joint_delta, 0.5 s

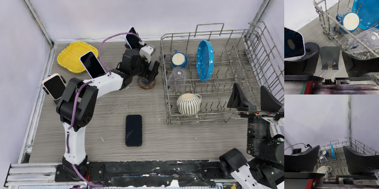R joints 27 1 28 4 29 -3, 177 -308 373, 89 -9 44, 1 -98 -21, 87. L joints -30 117 76 13 10 5, 473 -2 105, 67 -60 -45, -66 -75 1, 86. Camera -161 16 945, 50 2 -87, -1 -100 -3

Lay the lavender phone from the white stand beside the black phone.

L507371424453455471501
